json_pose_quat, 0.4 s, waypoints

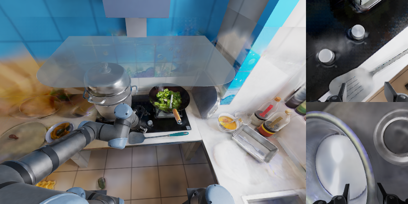R -266 -676 89, 44 -18 -88, -82 33 -47, 43. L 397 50 349, 28 -19 -94, -56 -83 0, 60. Camera -73 -4 1109, 68 -4 -73, -3 -100 3
{"right": {"position": [-0.266, -0.676, 0.089], "rotation": [0.135, -0.541, 0.805, -0.202], "gripper": 0.043}, "left": {"position": [0.397, 0.050, 0.349], "rotation": [0.052, 0.942, -0.287, 0.166], "gripper": 0.060}}

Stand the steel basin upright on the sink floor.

{"right": {"position": [-0.251, -0.665, 0.203], "rotation": [0.057, -0.553, 0.824, -0.107], "gripper": 0.044}}
